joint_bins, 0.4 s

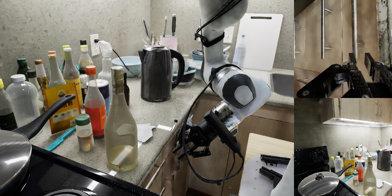R joints 10 28 -43 -160 111 114 -56, 335 -93 -40, 61 43 -67, 74 0 67, 22. Camera 159 469 422, 43 -81 -41, -88 -47 0

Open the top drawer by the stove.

125 135 132 130 134 121 122 66
